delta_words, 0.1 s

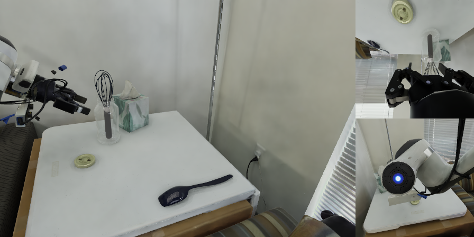R -281 311 680, 77 52 38, -44 0 90, 88. Camera 477, 3 44 90, 100 -6 0

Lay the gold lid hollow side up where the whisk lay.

R down 32 near 31 tipnear 1 cw 2 tipleft 1
